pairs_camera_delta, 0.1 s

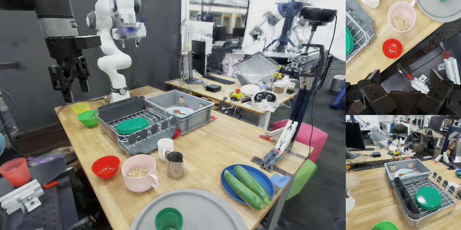R -274 -57 494, 1 89 46, 1 46 -89, 85. Camera 532, -4 -90 -44

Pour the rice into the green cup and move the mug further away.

position x=+49 y=+18 z=+38 rotation rx=+5.5 ry=-8.5 rz=-5.8
